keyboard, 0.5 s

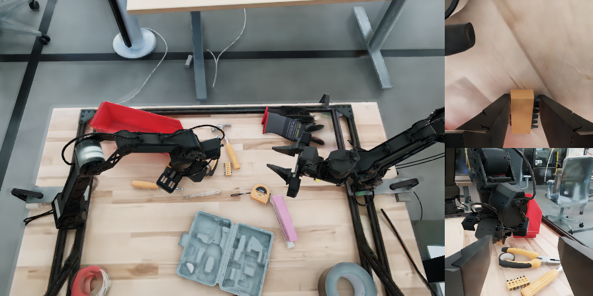R 158 865 403, -95 7 31, 31 -1 95, 51. L -144 1039 436, -26 95 14, -48 0 -88, 26. Camera 1052, 1 89 45, 100 -1 0

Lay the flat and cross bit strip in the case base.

R> a25 f5 s9 k3 e2 x1 L> a1 x26
